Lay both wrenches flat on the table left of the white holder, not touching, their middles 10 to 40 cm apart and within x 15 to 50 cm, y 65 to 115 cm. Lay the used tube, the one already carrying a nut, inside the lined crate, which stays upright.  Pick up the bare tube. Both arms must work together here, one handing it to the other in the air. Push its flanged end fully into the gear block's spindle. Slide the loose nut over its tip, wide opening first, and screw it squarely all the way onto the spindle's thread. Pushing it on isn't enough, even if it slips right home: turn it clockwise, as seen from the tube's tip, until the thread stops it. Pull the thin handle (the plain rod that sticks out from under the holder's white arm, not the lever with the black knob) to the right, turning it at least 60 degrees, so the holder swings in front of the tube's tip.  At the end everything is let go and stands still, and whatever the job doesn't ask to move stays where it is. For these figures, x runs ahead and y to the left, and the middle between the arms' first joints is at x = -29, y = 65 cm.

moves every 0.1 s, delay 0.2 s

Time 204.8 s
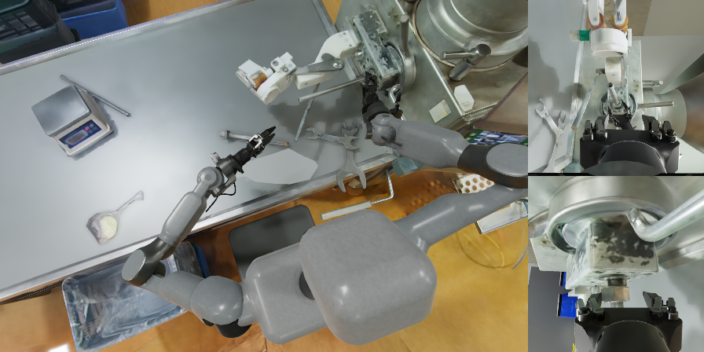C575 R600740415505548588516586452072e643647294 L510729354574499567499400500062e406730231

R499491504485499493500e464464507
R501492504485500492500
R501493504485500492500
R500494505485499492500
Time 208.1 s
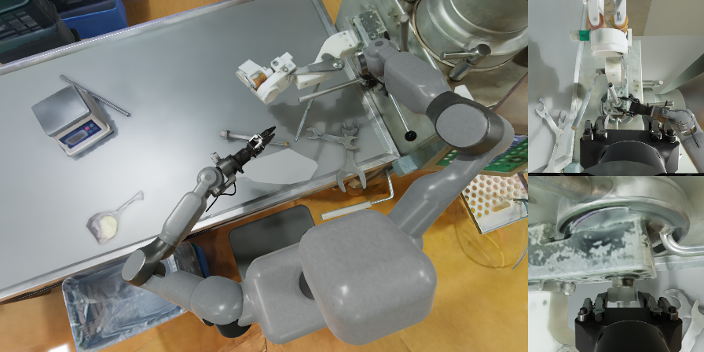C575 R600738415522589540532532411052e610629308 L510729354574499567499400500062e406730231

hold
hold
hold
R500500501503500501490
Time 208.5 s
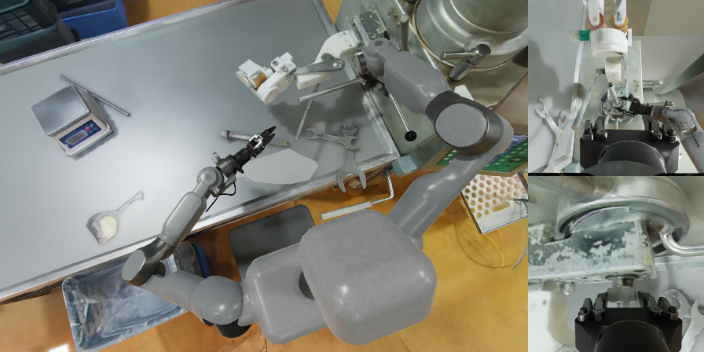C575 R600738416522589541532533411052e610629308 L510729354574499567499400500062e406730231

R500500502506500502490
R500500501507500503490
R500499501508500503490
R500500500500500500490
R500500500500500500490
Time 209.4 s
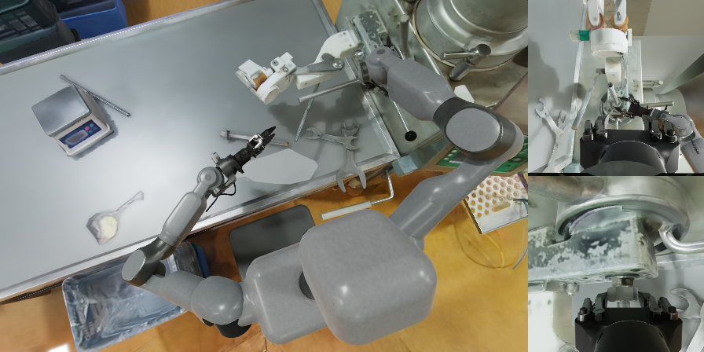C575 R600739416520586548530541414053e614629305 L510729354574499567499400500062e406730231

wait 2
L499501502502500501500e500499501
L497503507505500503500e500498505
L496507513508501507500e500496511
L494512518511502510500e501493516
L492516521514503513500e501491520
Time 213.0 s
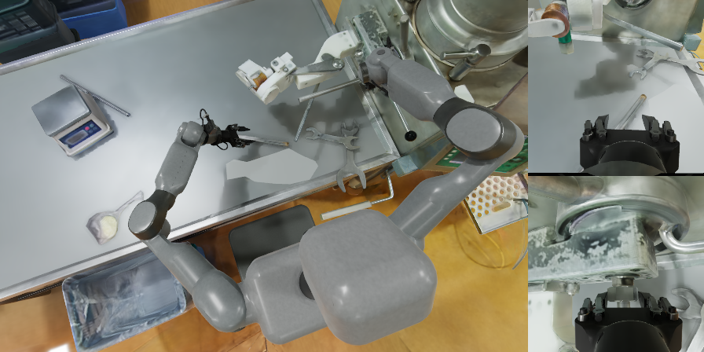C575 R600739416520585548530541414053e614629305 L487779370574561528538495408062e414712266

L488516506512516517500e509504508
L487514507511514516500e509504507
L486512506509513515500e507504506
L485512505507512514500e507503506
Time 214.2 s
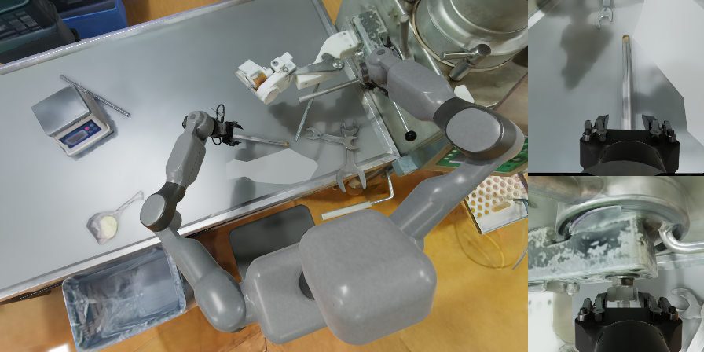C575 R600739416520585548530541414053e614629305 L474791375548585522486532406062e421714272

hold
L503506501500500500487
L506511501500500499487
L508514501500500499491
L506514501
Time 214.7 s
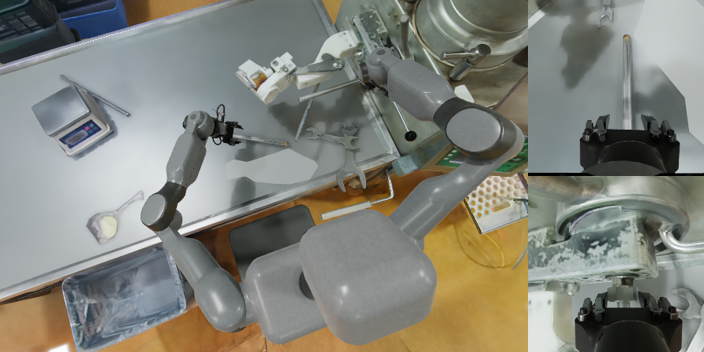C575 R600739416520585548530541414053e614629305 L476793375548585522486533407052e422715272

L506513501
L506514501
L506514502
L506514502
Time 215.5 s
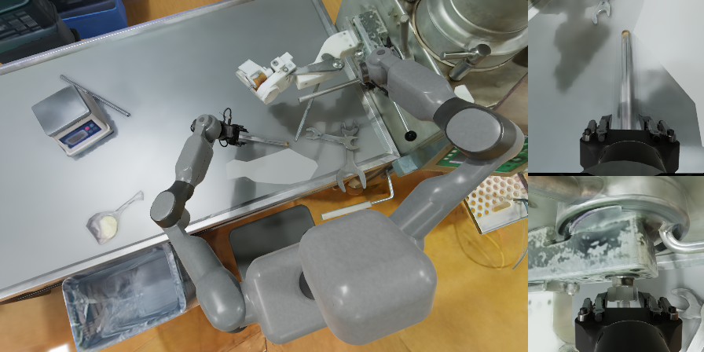C575 R600739416520585548530541414053e614629305 L480801377549584522486533406045e426719274

L500500500500500500480
L499500500500500500481
L499500500500500500481
L498485499
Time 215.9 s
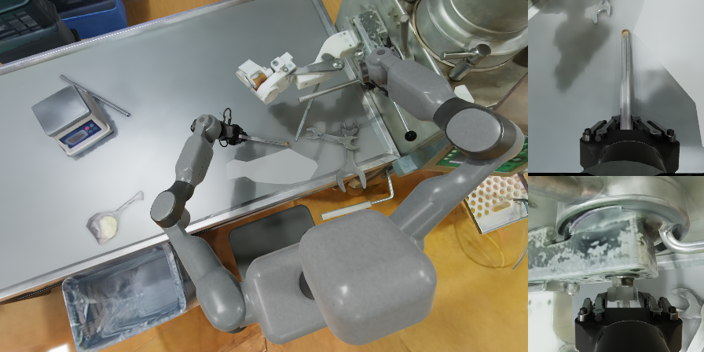C575 R600739416520585548530541414053e614629305 L480802377549584522486533406020e426719274

L496469497
L487455492
L480451485
L473453479
L474453477
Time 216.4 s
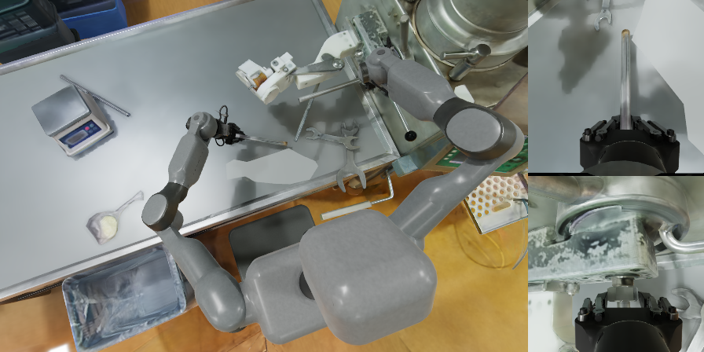C575 R600739416520585548530541414053e614629305 L474789371548585521487531406020e419714269

L475452477
L474452477
L473452477
L473452477
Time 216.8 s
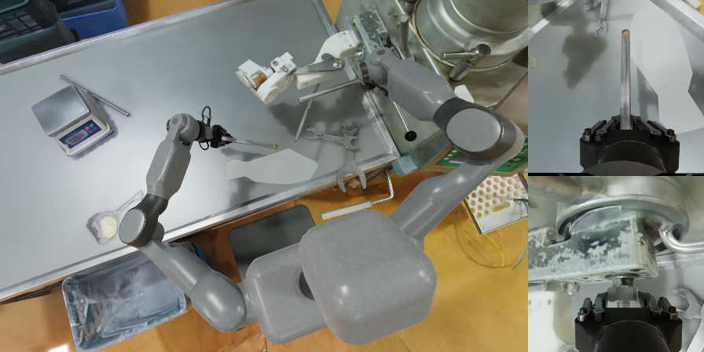C575 R600739416520585548530541414053e614629305 L464774362548585521487531406020e408708260

L472453478e481472473
L472453478e482470473
L482471487
L496489496
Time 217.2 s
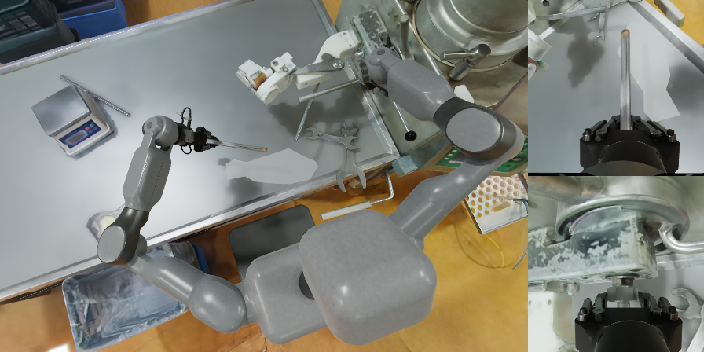C575 R600739416520585548530541414053e614629305 L452757352549585522487531406020e401700249

L504499499
L502499501
L501498501
L501498501
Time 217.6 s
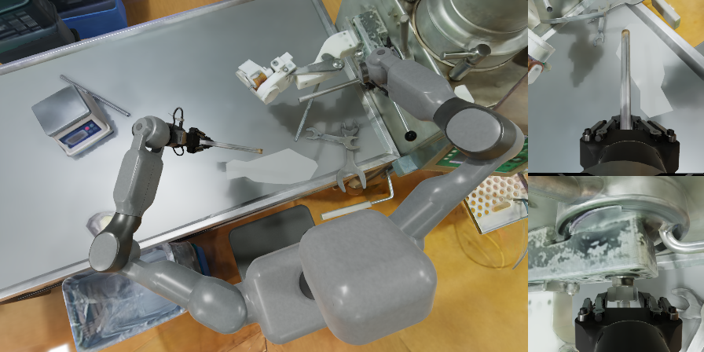C575 R600739416520585548530541414053e614629305 L449752350548585522487532406020e398696245

L501498501
L501498501
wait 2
L502499501500499499490e500501499
L506500501501496494490e498506494
L510501501502492488490e496513485
L508501499502488483490e494519475
L505498500503484479490e494522468
L498495501503480477490e494523461
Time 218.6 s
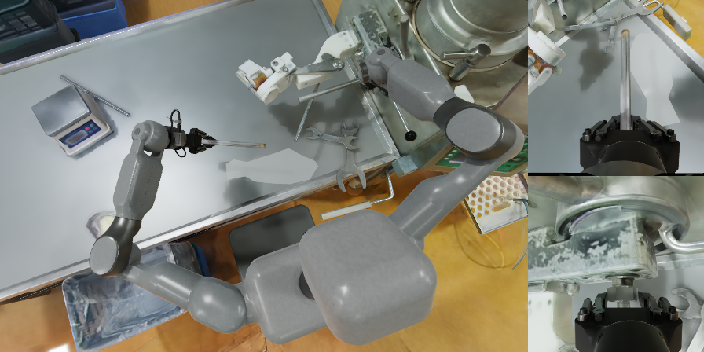C575 R600739416520585548530541414053e614629305 L453751351559575530502536407020e397701239

L487494501502475476490e495521454
L474493501501472476490e496517449
L459494497500469478490e498511445
L446497493499467481490e499503443
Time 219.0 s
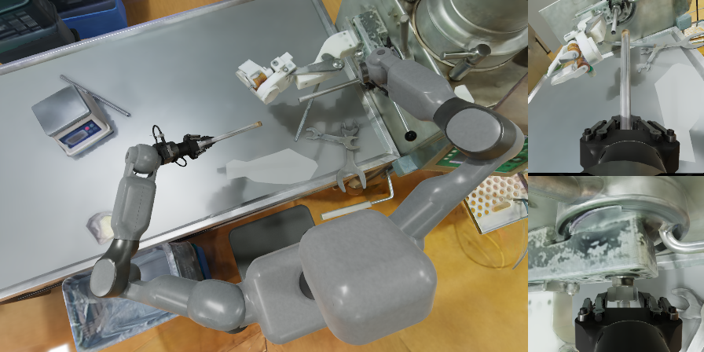C575 R600739416520585548530541414053e614629305 L451748353566554552540534415020e396707225

L438501487497467484490e500494444
L434506481494467487490e501486448
L433509475492468490490e502479453
L437511470491471494490e502472459
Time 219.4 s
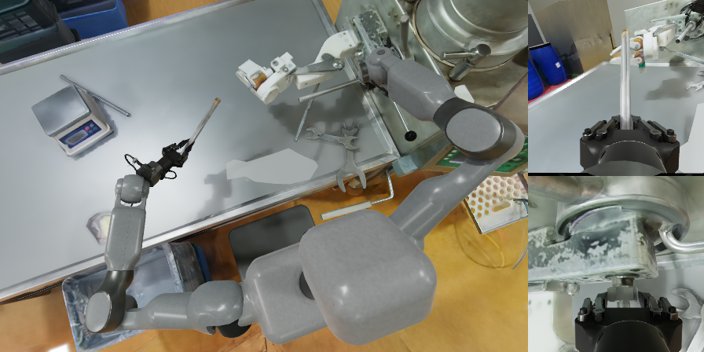C575 R600739416520585548530541414053e614629305 L424747349542539582586513450020e396706201

L445514467490474497490e502467467
L455516466488477499490e502465475
L465515467488481500490e502465483
L474513470488485501490e502467489
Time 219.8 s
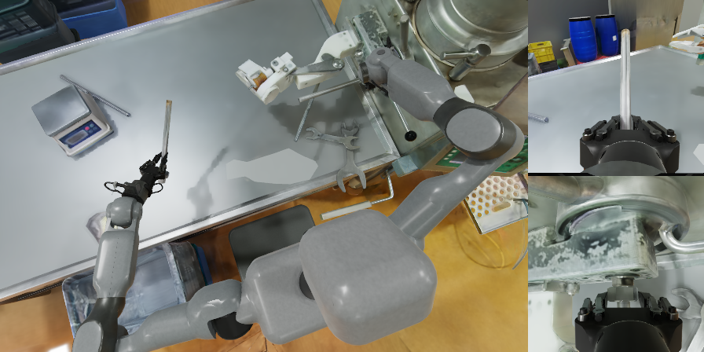C575 R600739416520585548530541414053e614629305 L399752337510550586599502487020e397695187

L481514473489488502490e501472494
L488511478491492502490e501475498
L494508484493495502490e500479501
L497505490495497502490e500488501
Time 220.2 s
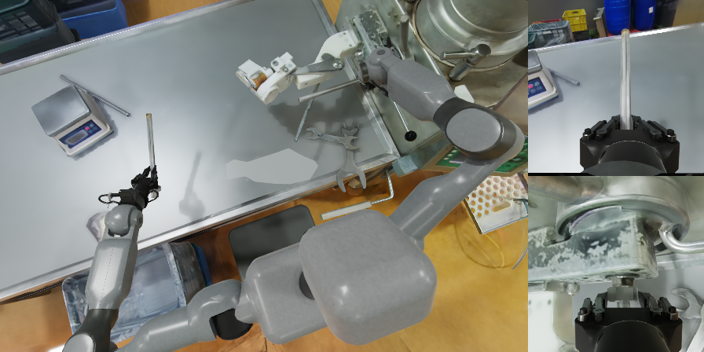C575 R600739416520585548530541414053e614629305 L390757326494562578600503506020e397685184

L500502496e500495501
hold
hold
L498501499
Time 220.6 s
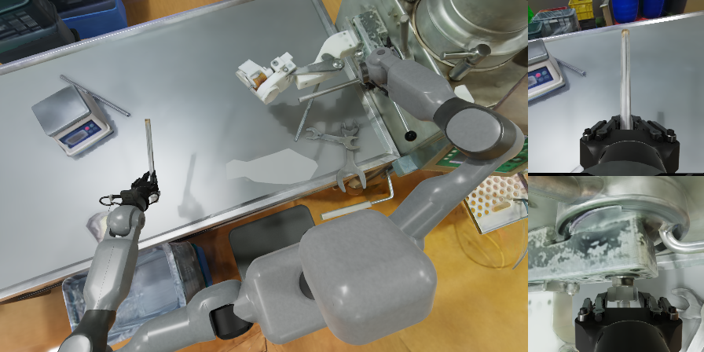C575 R600739416520585548530541414053e614629305 L390758324491565575600504509020e397681184

L498500499
hold
hold
L499501501501499500490e500500500
L497500505502497499490e499507501
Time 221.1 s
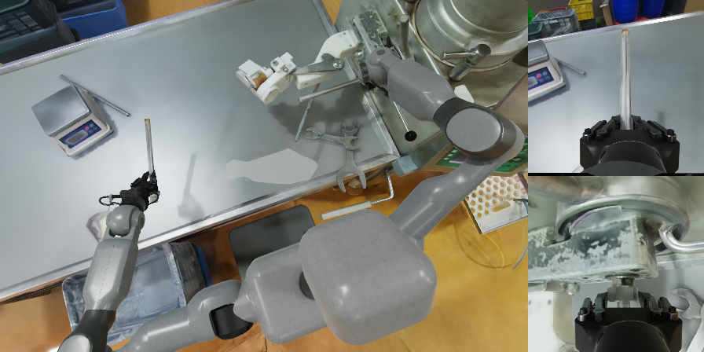C575 R600739416520585548530541414053e614629305 L389758323491565575600505508020e397681184

L494498509504493497490e499516501
L490498512506489495490e500527500
L484500510507485494490e501534498
L477502505507481492490e504540496
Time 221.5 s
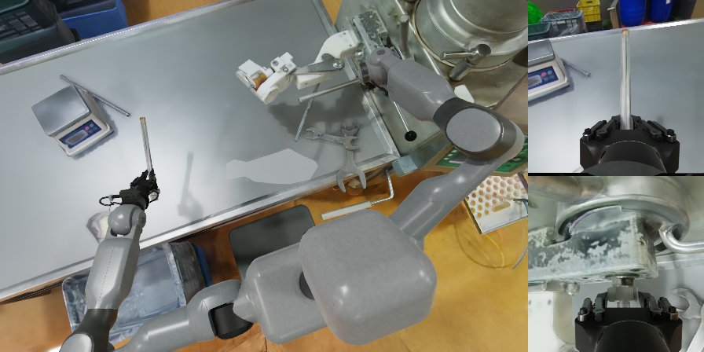C575 R600739416520585548530541414053e614629305 L386758326485562577598501518020e397687184

L466506495506476491490e509547491
L458514481504472489490e514549487
L453521464502470488490e519548482
L448529444500467487490e525546476
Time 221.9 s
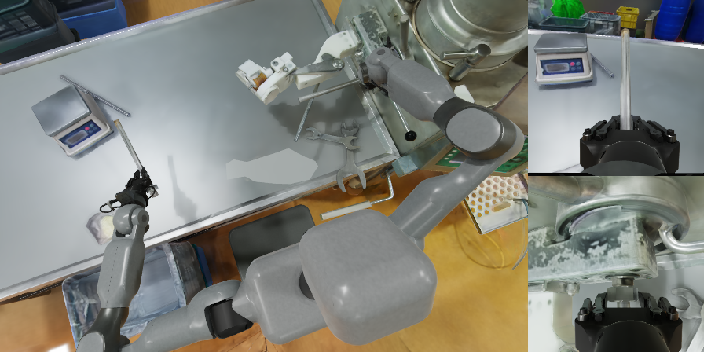C575 R600739416520585548530541414053e614629305 L376760325470559575589489544020e400701181

L446537424498464487490e531543471
L450543405495463486490e536538468
L458545388493463486490e540532466
L468543376491464487490e543525464
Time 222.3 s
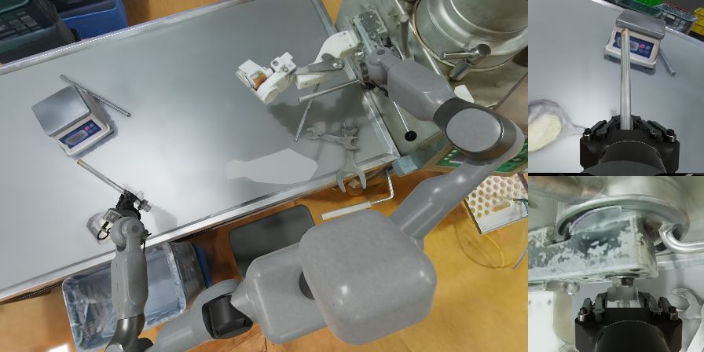C575 R600739416520585548530541414053e614629305 L355773300449567554554476581020e410719172

L480540369490466487490e544518464
L492533369490468488490e543511467
L502525375489471489490e540506470
L510516389490475491490e535502474
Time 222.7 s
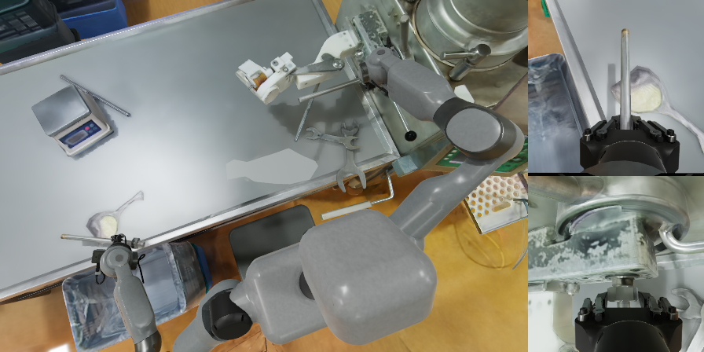C575 R600739416520585548530541414053e614629305 L344792242447584512498485599020e429729157

L513509409492480493490e530499479
L513505432494485495490e523498485
L508502460497491497490e513498491
L504500484499497499490e505499496
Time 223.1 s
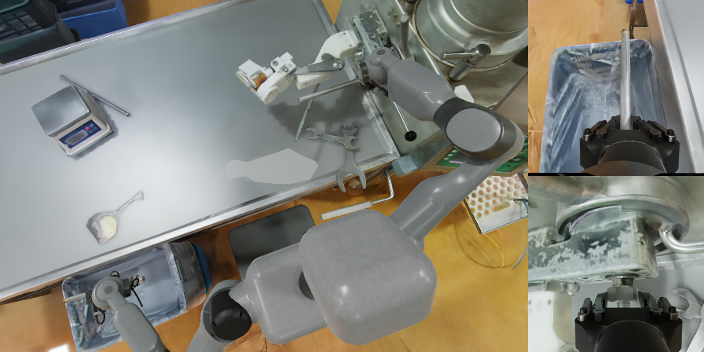C575 R600739416520585548530541414053e614629305 L349797204457589487468498595020e441730149

L501500495
hold
hold
hold
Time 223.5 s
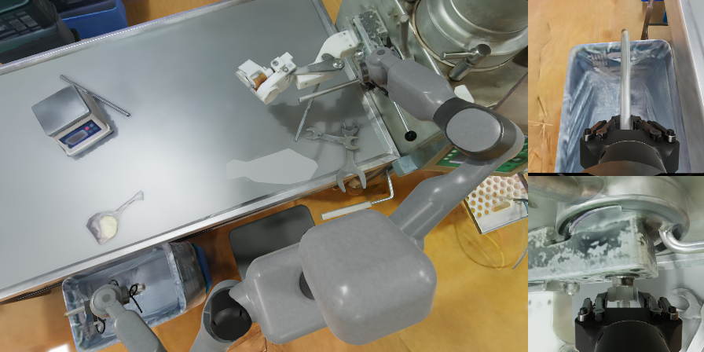C575 R600739416520585548530541414053e614629305 L350797200458590485465499594020e443730147

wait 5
L500504500500499499490e499501502
L498515500501498499490e498505504
L496532501503496498490e498509507
L496549500504495497490e498514511
L496563497503494496490e498518515
L498573496503494496490e497520518
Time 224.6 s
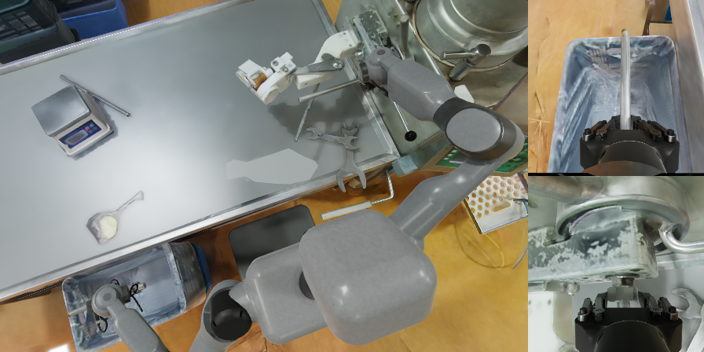C575 R600739416520585548530541414053e614629305 L348805201460590486462497593020e443732149

L500580496503494496490e496522521
L504585494501495497490e496523524
L507586494499496498490e495523527
L510583494e494521528
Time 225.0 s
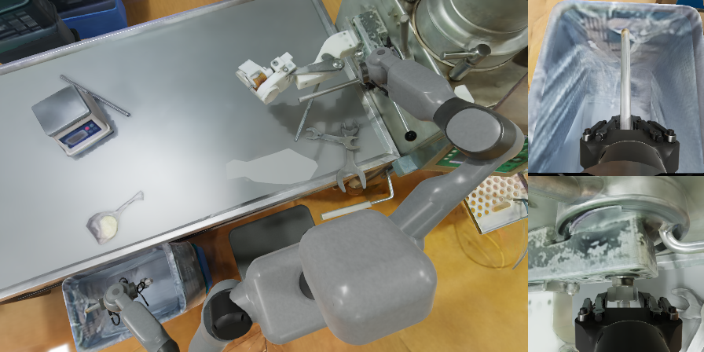C575 R600739416520585548530541414053e614629305 L346838200464592488455494589020e441741158

L511577494498501499490e494520529
L510569492496503500490e494518529
L510560493496504501490e494516528
L508549494496505502490e494513526
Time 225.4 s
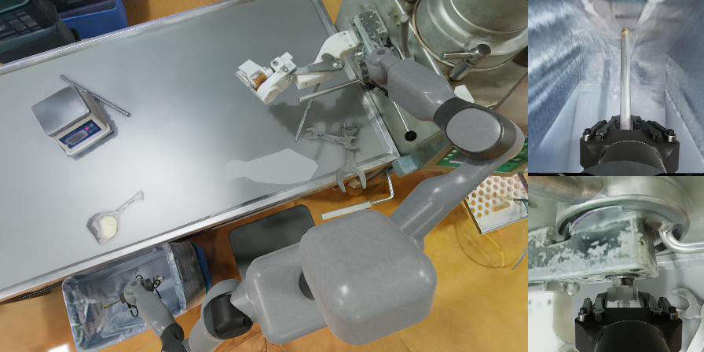C575 R600739416520585548530541414053e614629305 L349865199464592487456495589020e440748167

L506539493496506502490e495510523
L503529495496506502490e495508520
L501520496497504502490e496506516
L500512497498502501490e497503510
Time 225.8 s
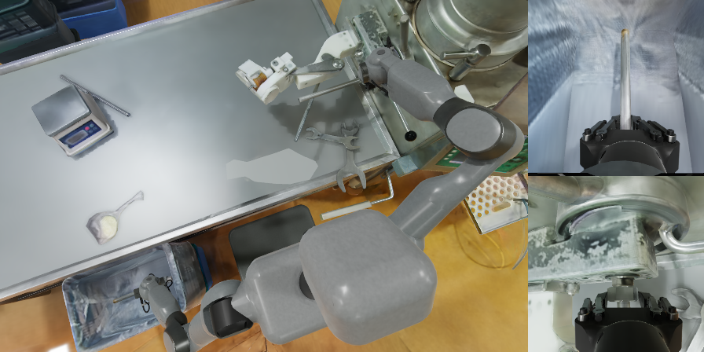C575 R600739416520585548530541414053e614629305 L352885198459590486464499593020e437753177

L500505497e498501504
hold
hold
hold
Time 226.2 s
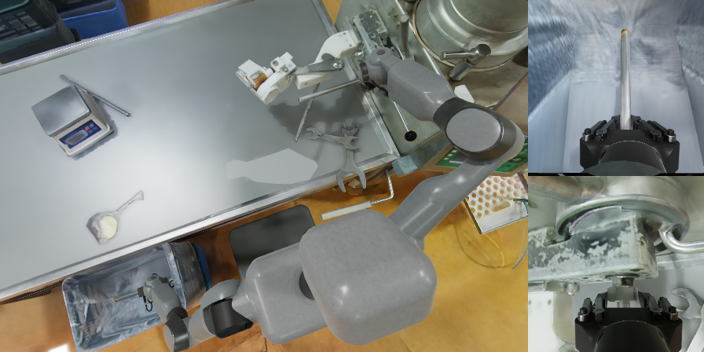C575 R600739416520585548530541414053e614629305 L352888197459590485466500594020e437755181

hold
L499501499
L500503499
L501504499
L502506499
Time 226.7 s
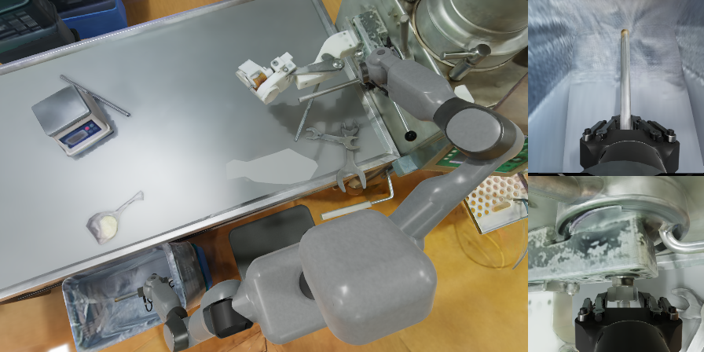C575 R600739416520585548530541414053e614629305 L351888197458590485466500594020e436755181

L500500500
L500500500
hold
hold
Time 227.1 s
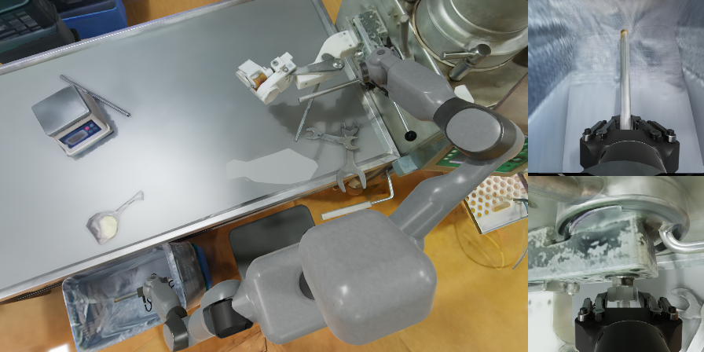C575 R600739416520585548530541414053e614629305 L351888197458590485466500594020e436755181

hold
L499499500500500501530
L499499500500500501530
L500500500500500500526
L501501500500500500508
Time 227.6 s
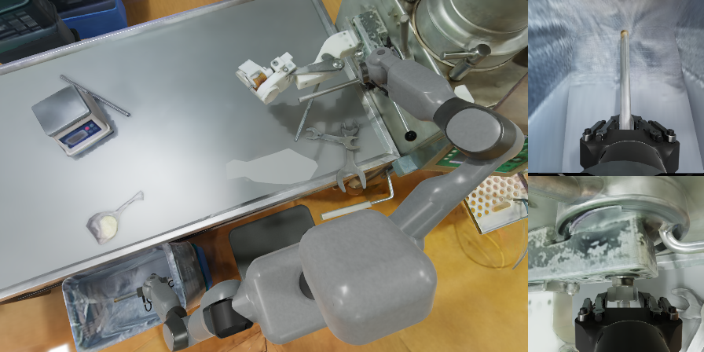C575 R600739416520585548530541414053e614629305 L351887197458589485466500594032e436755181

hold
hold
hold
hold
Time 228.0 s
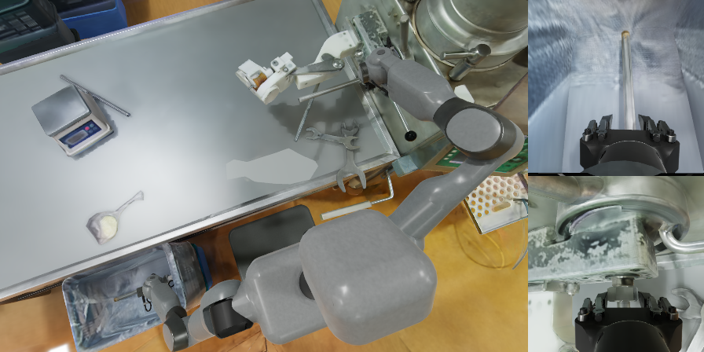C575 R600739416520585548530541414053e614629305 L350887197458589485466500594049e436754180

L501478500
L501455500
L496441503
L496441509
L499443507
L499443506
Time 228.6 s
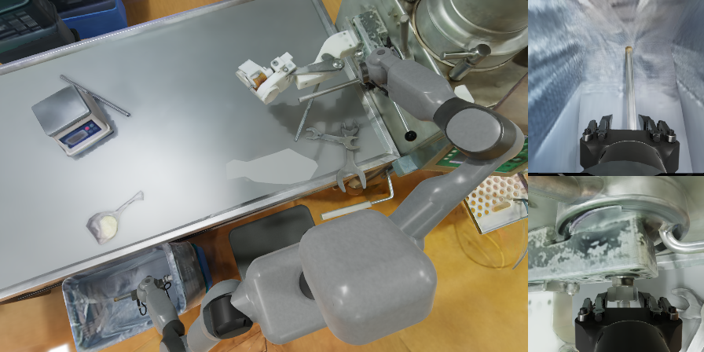C575 R600739416520585548530541414053e614629305 L351868196458589484465500594049e437745165

L499442505
L498442505
L499442504
L499442504
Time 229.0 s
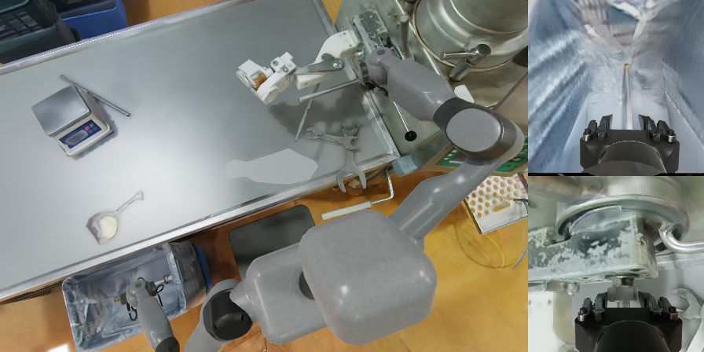C575 R600739416520585548530541414053e614629305 L351846196458589484465500594049e438734154

L499442504
L498442505
L499442504
L499443504
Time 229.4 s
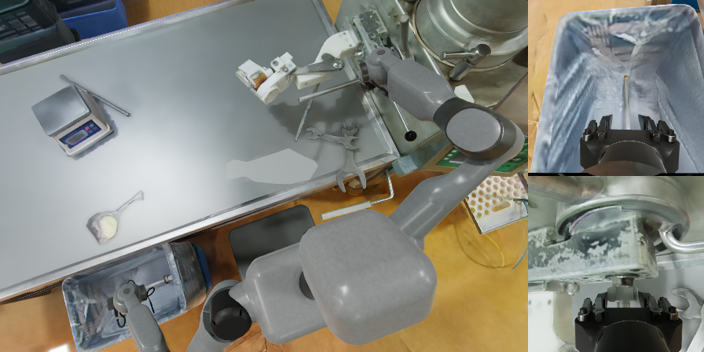C575 R600739416520585548530541414053e614629305 L351826196458590484465500594049e439726147

L499443503
L500444502
L500466502
L500488502e498491497
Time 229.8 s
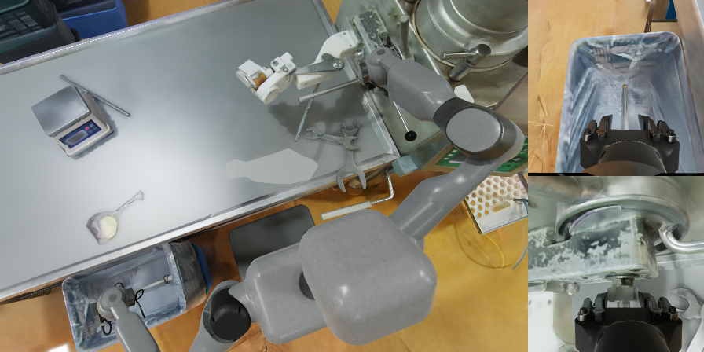C575 R600739416520585548530541414053e614629305 L351803197458590484465500594049e441720143

L502500500e497493498
hold
hold
hold
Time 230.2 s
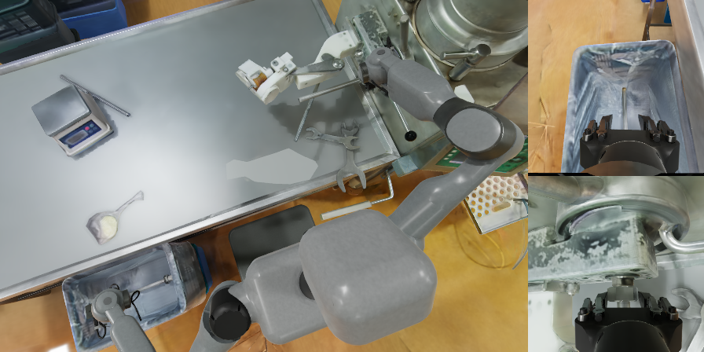C575 R600739416520585548530541414053e614629305 L351797197458589485466500594049e441718142

R500500500500500500520
R500500500500500500520
R500500500500500500517
R500501499500500500505
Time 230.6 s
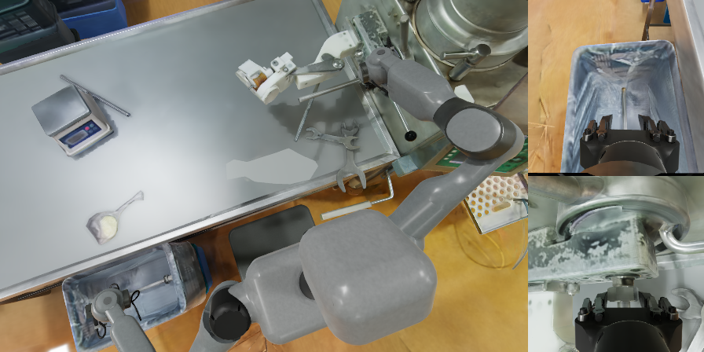C575 R600738416520585548530542414067e614629305 L351797197458589485466500594049e441717142

hold
R499501498
R499501498
R496490490499498505500
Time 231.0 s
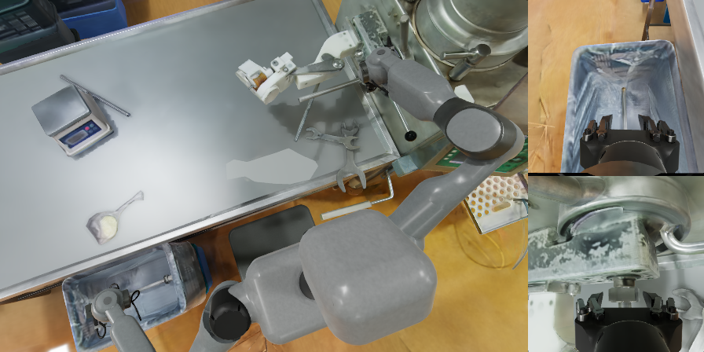C575 R600738416520585549530542414071e616628304 L351797197458589485466500594049e441717142

R493478481498495509500
R495480484499496509500
R497489489500497508500
R497497489500497507500e528511487
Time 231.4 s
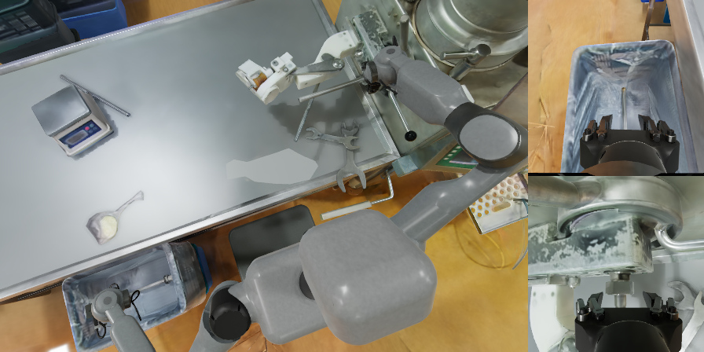C575 R598734412511587548531542415071e620628300 L351797197458589485466500594049e441717142

R498497491500498506500e528514488
R495498492500498506500
R495498493500498505500
R497498494500498504500
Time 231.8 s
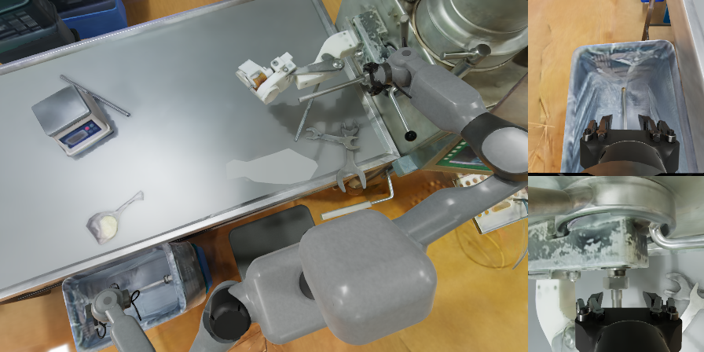C575 R597732408502588548531545416071e629630294 L351797197458589485466500594049e441717142

R498499495500499504500e515510493
R499499495500499504500e516512493
R497499495500498504500
R497498495500498503500
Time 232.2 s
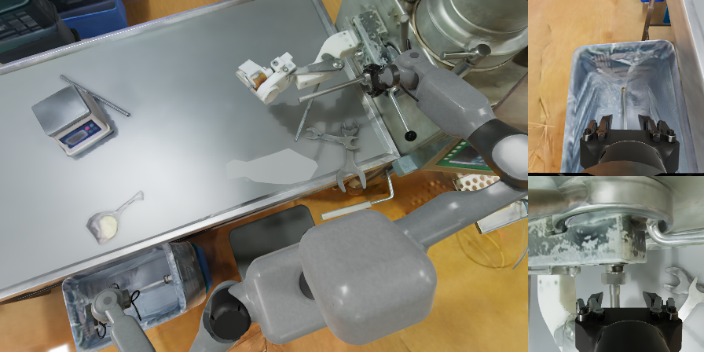C575 R596731405496588547530546417071e635633292 L351797197458589485466500594049e441717142

R498499495500499503500
R498499495500499503500
R498499495500499503500
R498499495500498503500e513511494
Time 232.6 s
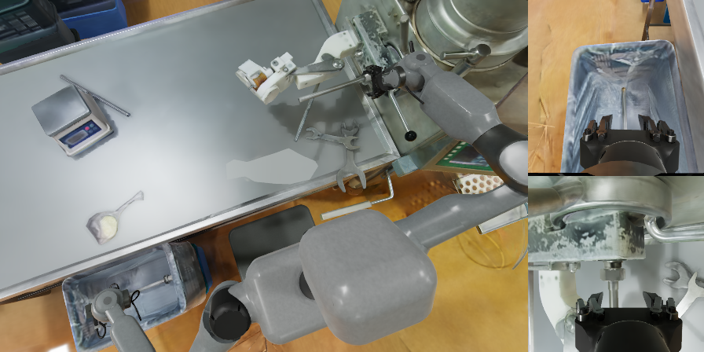C575 R595730404491588547530548417071e639636289 L351797197458589485466500594049e441717142

R498500495500498503500e513512494
R496499495500499504500
R497498495500499504500
R498499496500499503500
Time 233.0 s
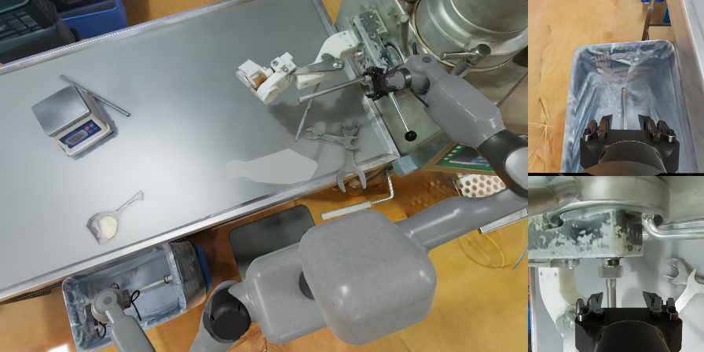C575 R595730402487587547530549418071e642639287 L351797197458589485466500594049e441717142

R499500498
hold
hold
hold
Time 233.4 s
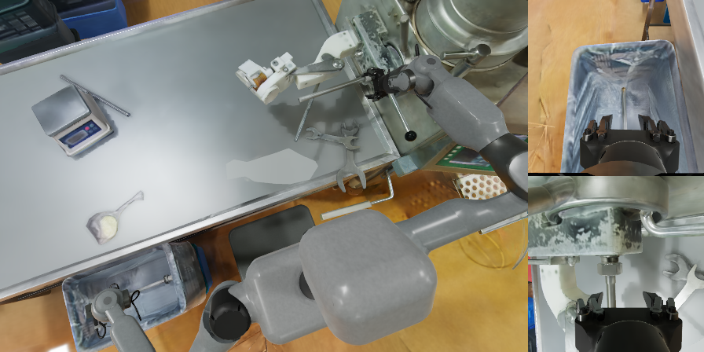C575 R594729401484587547529550418071e644640286 L351797197458589485466500594049e441717142

R497506498499500501500e499500501
R491520494496502503500e495499507
R484539488491504506500e489498515
R481556481487507508500e483497523
R482568477485511508500e478498529
R486577473484514507500e475501534
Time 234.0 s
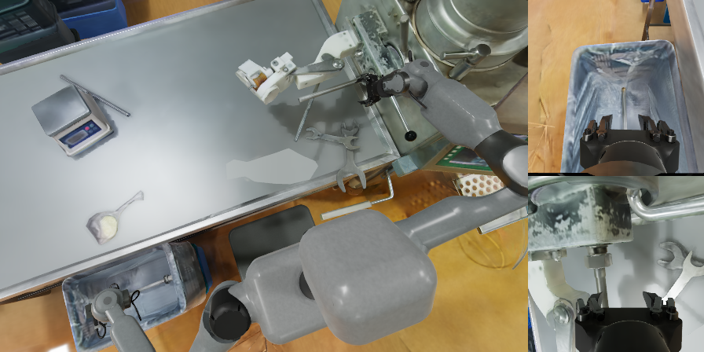C575 R587742397477589539519544412071e641640291 L351797197458589485466500594049e441717142

R489581469483515505500e473505536
R495580466483516503500e473509537
R501574466485516501500e474512534
R506564469487515500500e478512528
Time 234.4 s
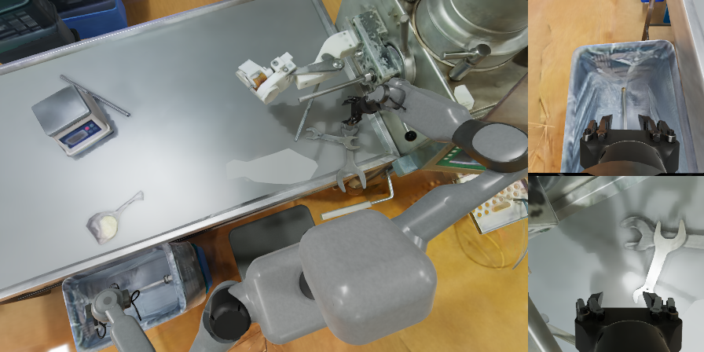C575 R581771386474593525494524403071e632642303 L351797197458589485466500594049e441717142

R507550473490512499500e482511522
R507531483494507498500e488507514
R504513492497502498500e494503506
R501503498
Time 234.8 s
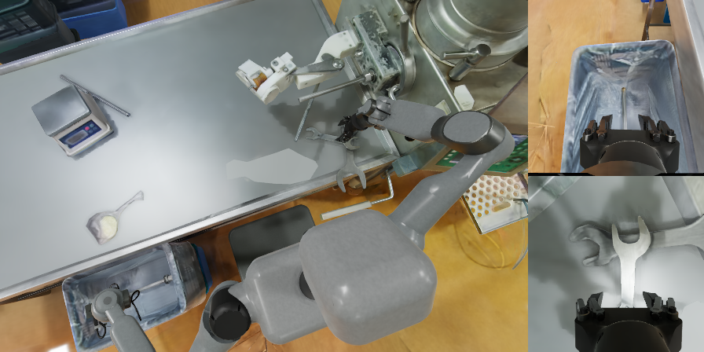C575 R583789377477596516478511403071e625646312 L351797197458589485466500594049e441717142

hold
hold
hold
R499506501501500500483
R497512501501500500483
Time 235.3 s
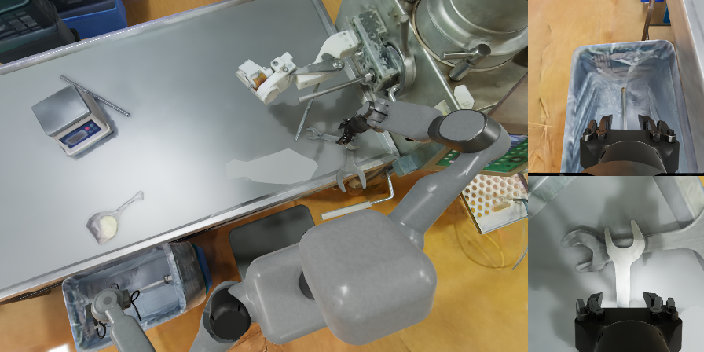C575 R583791376478597515477510403071e624647313 L351797197458589485466500594049e441717142

R496516499500500500487
R496516500e510518504
R496515500e511519503
R495515501
